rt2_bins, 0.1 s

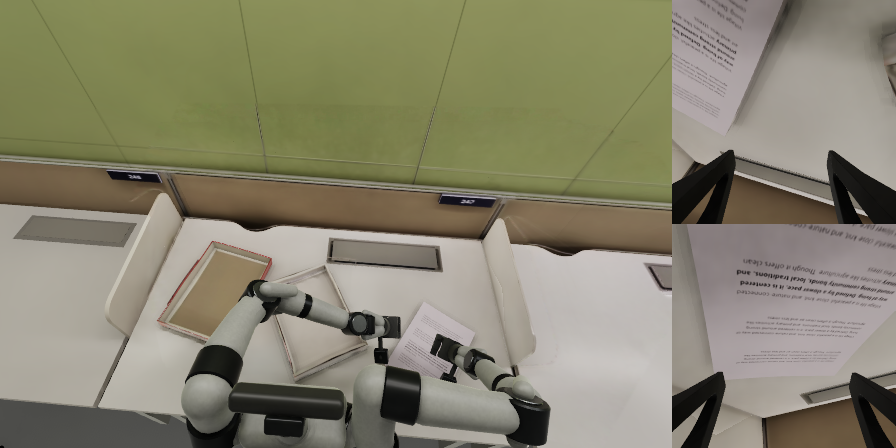R 303 -438 108, 45 0 -89, 30 94 15, 90. L 355 -232 121, 35 -31 -89, 7 95 -30, 66. Camera -113 -68 1244, 63 3 -78, 8 -100 2

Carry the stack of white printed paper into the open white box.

0 127 123 127 131 126 126 3 128 119 126 128 127 120 66
